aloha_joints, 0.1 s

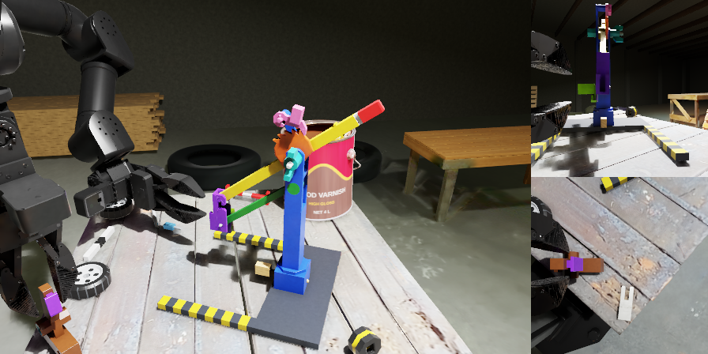R joints 56 -159 -46 -152 111 -51 1, 204 -125 86, 3 3 -100, -78 -62 -4, 29. L joints 108 126 45 -117 -14 36 55, 418 82 109, 74 -67 -1, 1 2 -100, 35. Camera 424 -588 467, 16 90 -41, 99 -17 0
[1.877, 2.203, 0.783, -2.049, -0.251, 0.625, 0.952, 0.38, 0.986, -2.780, -0.795, -2.646, 1.929, -0.897, 0.013, 0.32]

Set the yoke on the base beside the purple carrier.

[1.877, 2.203, 0.783, -2.049, -0.251, 0.625, 0.952, 0.39, 0.998, -2.784, -0.789, -2.638, 1.933, -0.897, 0.020, 0.32]
